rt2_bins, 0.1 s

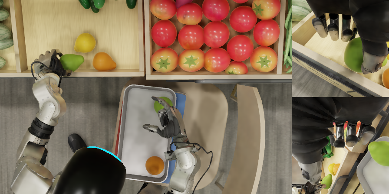R 212 -30 361, -21 95 -21, -94 -15 30, 68, tips -16 -67 142, -15 -155 136, 5 -90 98, 16 -92 90, 31 -98 80. L 235 273 297, -1 -38 -93, 53 78 -32, 54, tips -21 73 139, -19 142 134, -3 95 93, 11 99 86, 25 101 78. Camera 359 -71 1457, -10 7 -99, 39 -92 -10

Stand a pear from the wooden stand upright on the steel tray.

0 128 128 128 127 125 131 20 128 128 128 128 128 128 128 128 128 128 128 128 128 128 128 127 125 132 127 125 120 87 128 128 128 128 128 128 128 128 128 128 128 128 128 128 128
